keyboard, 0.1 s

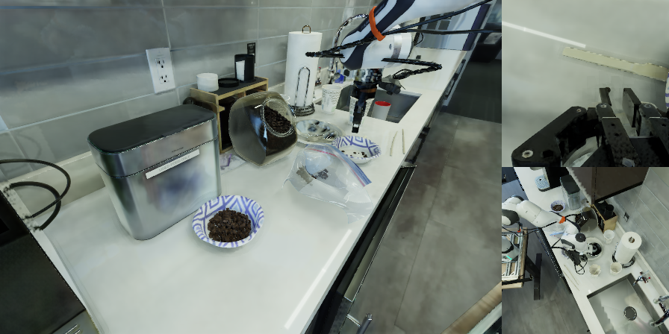R 381 365 809, 3 100 -2, -43 -1 -90, 20. Camera 412, 0 55 83, 100 0 0

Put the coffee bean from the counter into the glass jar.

> f4
